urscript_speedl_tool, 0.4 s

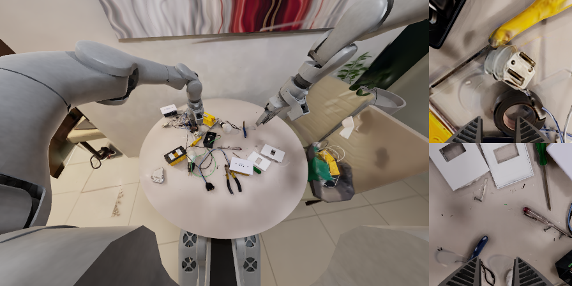R 239 415 472, -22 94 25, -88 -8 -46, 33. L -127 568 629, -9 96 26, -94 0 -34, 33. Base. Head 0 51. Camera 625, 0 78 63, 100 1 0

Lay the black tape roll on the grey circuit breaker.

speedl(in_tool([0.000, 0.000, 0.000, 0.00, 0.00, 0.00]), a=5) # right
rq_move(181) # right
speedl(in_tool([-0.001, 0.002, 0.050, 0.00, 0.00, 0.00]), a=5) # left
rq_move(183) # left
set_base([0.000, 0.000, 0.000])
set_head([0.00, 0.00])
